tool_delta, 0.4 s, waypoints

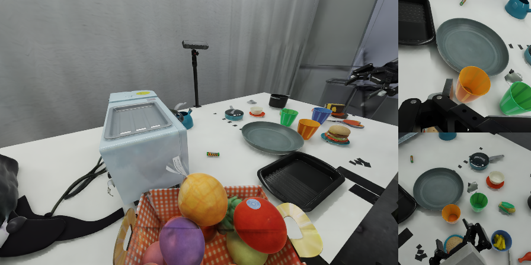R 589 138 526, -85 53 -2, -22 -32 92, 86. Camera 361, -1 51 86, 100 2 0

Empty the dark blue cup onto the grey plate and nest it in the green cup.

R379531472462503549500
